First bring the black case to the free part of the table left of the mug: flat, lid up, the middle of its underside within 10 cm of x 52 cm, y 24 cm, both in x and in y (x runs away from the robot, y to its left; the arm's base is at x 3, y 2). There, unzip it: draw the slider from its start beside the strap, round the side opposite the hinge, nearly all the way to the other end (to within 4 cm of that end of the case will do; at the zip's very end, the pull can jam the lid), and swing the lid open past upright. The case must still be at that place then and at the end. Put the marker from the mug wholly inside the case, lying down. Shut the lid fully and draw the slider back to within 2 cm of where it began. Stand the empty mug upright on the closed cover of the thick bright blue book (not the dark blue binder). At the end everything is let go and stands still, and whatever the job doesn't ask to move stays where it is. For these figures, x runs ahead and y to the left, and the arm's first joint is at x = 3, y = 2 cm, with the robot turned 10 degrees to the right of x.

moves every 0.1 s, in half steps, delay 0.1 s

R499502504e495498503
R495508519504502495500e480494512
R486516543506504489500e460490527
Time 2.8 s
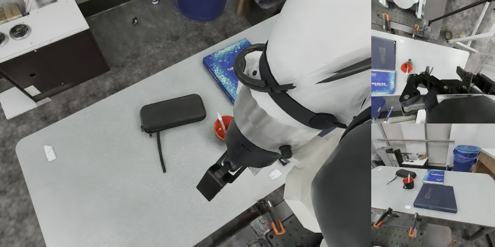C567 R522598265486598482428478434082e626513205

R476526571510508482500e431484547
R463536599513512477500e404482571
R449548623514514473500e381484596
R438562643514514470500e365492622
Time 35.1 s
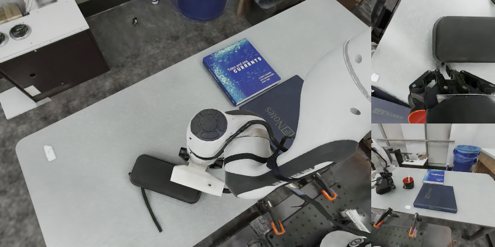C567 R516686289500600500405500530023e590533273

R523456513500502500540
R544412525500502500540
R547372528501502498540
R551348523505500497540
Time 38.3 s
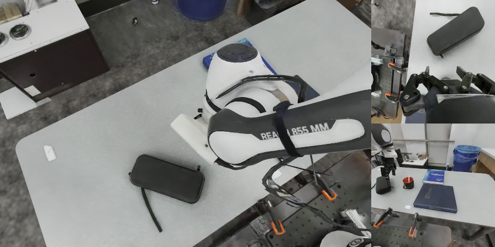C567 R522661291493595471440519577082e599520258

R452552467411610467500e465588616
R450550472414600463500e458592605
R452546479419588463500e455590590
R456540487428574465500e457582576
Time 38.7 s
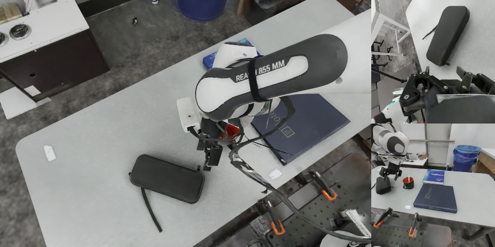C567 R516667286479579442491557581082e595529271

R464532494440558469500e462572559
R473524499455538476500e470556543
R483514499470522483500e479540529
R491508498480510489500
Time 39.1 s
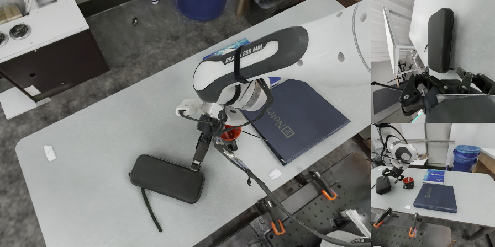C567 R511672286468565431519576563082e591537278

R498502496486504491500
R502502494488502493500
R504502495489502491500
R505504494489502491500
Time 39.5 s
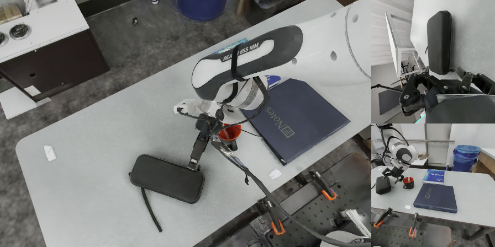C567 R510672286467564430522577560082e590539279

R504506495492500494500
R503506497495500496500
R503506500
R504504501
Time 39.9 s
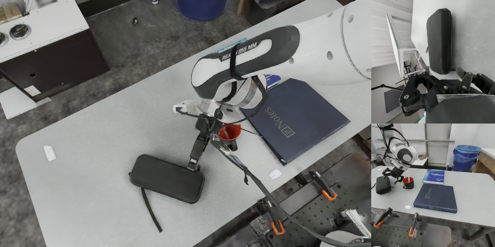C567 R510672285468562428525579556082e589540280

R504502501
R504500501
hold
hold
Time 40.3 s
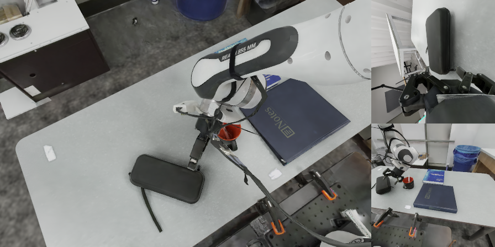C567 R510673285468561428525579556082e589541280

hold
hold
R493508489
R486518479
R480526471
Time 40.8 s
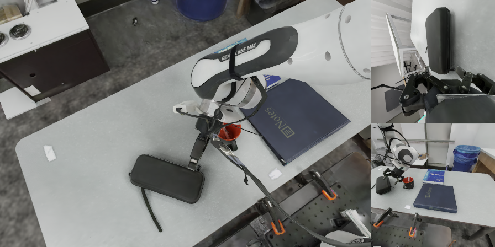C567 R510673285469562428525579556082e589541280

R475532467
R474530471
R475526477502506501500
R475518483502506501500
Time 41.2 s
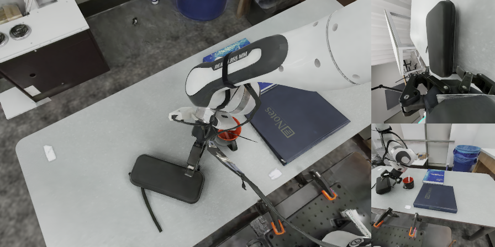C567 R508676280471561427524579556082e587542281

R474512487502508501500
R471508492503508503500
R468504495502508504500
R467504496502508504500
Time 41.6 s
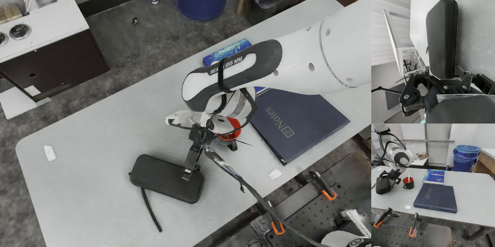C567 R506677278471561427524579556082e586543281

R467504499500508503500
R465504502502506501500
R462504503503506503500
R460504501502506504500
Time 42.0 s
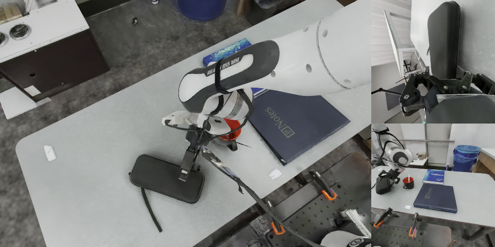C567 R503676278471561427525579556082e585543280

R462504500502506504500
R462506500500506503500
R462506500500508503500
R460506501500506503500
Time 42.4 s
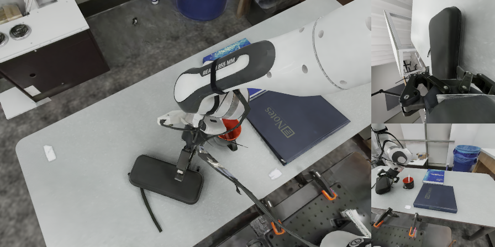C567 R501675278471562427525579557082e584544280

R459506500500506503500
R459506500500506503500
R460506498500506503500
R461506497500506503500
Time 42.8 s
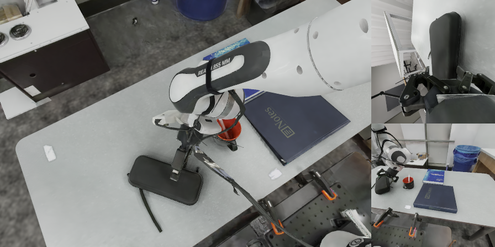C567 R497675278471562427525579557082e582545280

R461506497500506503500
R460506498500506503500
R460506498500506503500
R458506497499506504500
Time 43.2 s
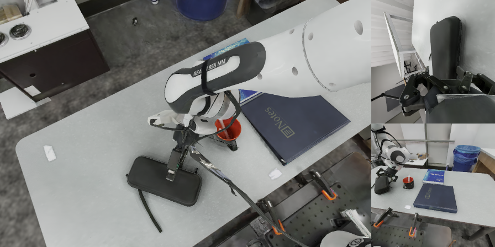C567 R494675278471562427525578557082e581545280

R458506497499506504500
R460506498499506504500
R460506498500506503500
R461506497500506503500
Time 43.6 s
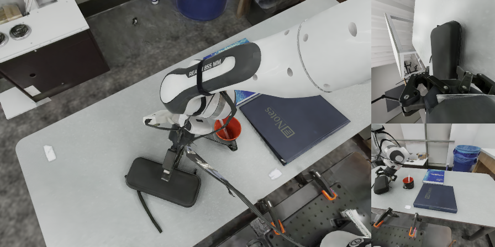C567 R491674278471562427525579557082e580546280

R460506496500506503500
R467506496500506503500
R467504496500506503500
R468502495499506504500
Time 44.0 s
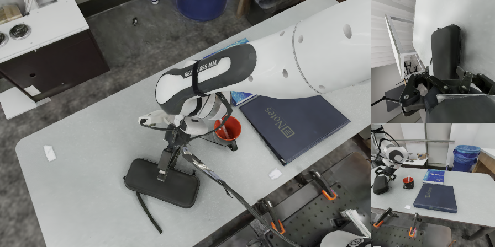C567 R488674278471562427525578557082e579547280

R465500495499506504500
R464498494499506504500
R468500495500506503500
R473502496500506503500
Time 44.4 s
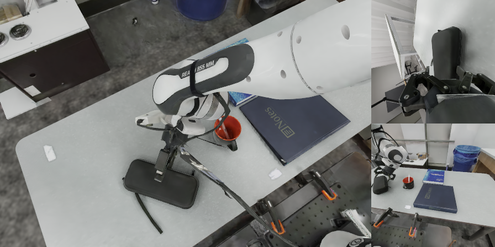C567 R486673277471562427525578557082e578547280

R477504497500506503500
R481506498499506504500
R483506499499506504500
R484506497499504504500
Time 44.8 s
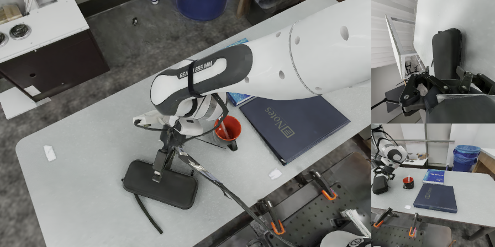C567 R485673277470562428526578557082e578547280

R488506498
R494504498
hold
hold
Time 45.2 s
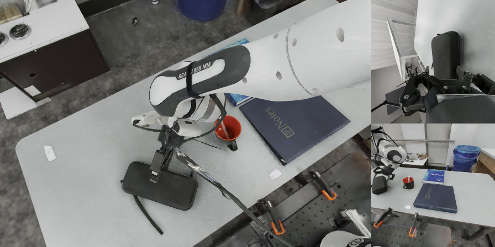C567 R483673277468562428526579556082e577548280

hold
hold
hold
R511500509497496503500
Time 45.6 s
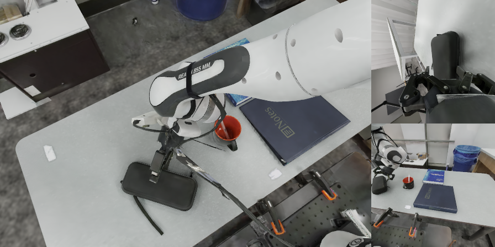C567 R483674277468561428526579556082e577549281

R519504515492494504500
R524510515489494504500
R530514511485496506500
R523514506486496504500
